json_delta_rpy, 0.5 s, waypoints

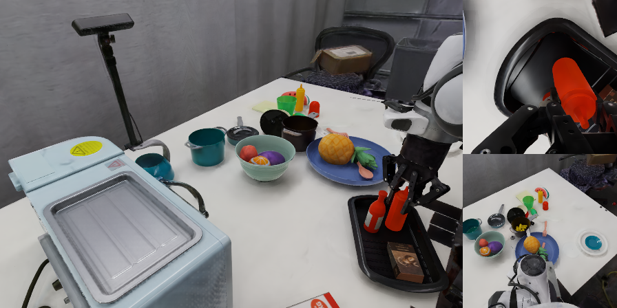R 358 -13 73, 3 10 -99, -90 45 1, 33. Camera 312 576 512, 57 -62 -54, -75 -66 -3

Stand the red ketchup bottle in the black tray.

{"arm": {"position": {"x": -0.8, "y": -0.9, "z": 1.0}, "rotation": {"roll": -0.4, "pitch": -0.3, "yaw": 0.0}, "grip": 0.61}}
